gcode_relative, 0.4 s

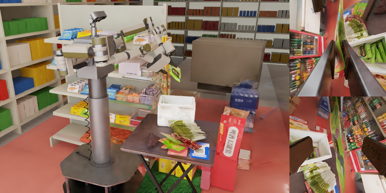R 537 96 447, 52 72 -46, 76 -13 64, 84. L 528 173 463, 61 -39 -69, -76 -5 -64, 10. Camera 990 -1678 909, -32 88 -34, 94 34 0

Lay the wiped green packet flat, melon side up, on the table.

T1 G91 G1 X-0.4 Y0.4 Z-1.0 A0.1 B0.2 C0.1 S18.5
T2 G91 G1 X0.0 Y0.0 Z0.0 A0.0 B0.0 C0.0 S4.9
